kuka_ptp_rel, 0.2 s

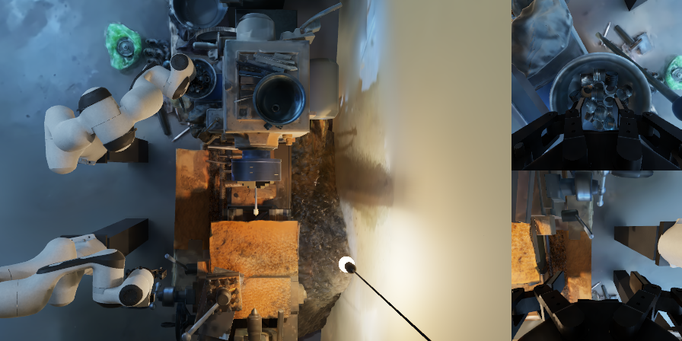R joints 0 -39 -1 -154 0 111 45, 321 -253 309, -5 1 -100, -100 1 5, 85. L joints 3 35 27 -126 -38 153 135, 442 553 1, 1 -1 -100, -88 48 -1, 36. Camera 689 141 1981, 3 0 -100, 100 1 3

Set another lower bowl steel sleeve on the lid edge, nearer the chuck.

L: PTP_REL {A1 0.60, A2 0.83, A3 -0.63, A4 0.43, A5 -0.52, A6 0.43, A7 0.46}
L: GRIP(35.7)
